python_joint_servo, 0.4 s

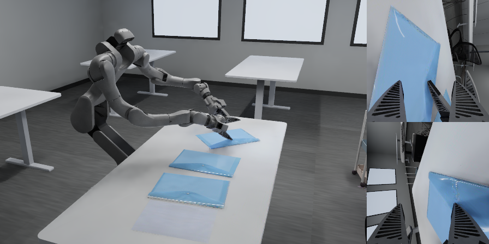R joints -29 7 -35 -68 96 -17 -24, 608 283 74, 56 72 -42, -25 -33 -91, 119. L joints 64 54 -11 -87 -139 44 27, 543 339 65, 66 -48 -58, 48 -34 81, 118. Camera 982 -1666 838, -32 88 -34, 94 34 0
right.servo_j([-0.507, 0.126, -0.619, -1.187, 1.675, -0.291, -0.416])
right.gripper.move(0.119)
left.servo_j([1.114, 0.939, -0.186, -1.520, -2.423, 0.772, 0.463])
left.gripper.move(0.118)

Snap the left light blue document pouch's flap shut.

right.servo_j([-0.543, 0.077, -0.581, -1.354, 1.715, -0.320, -0.536])
right.gripper.move(0.098)
left.servo_j([1.158, 0.970, -0.264, -1.603, -2.521, 0.751, 0.561])
left.gripper.move(0.102)
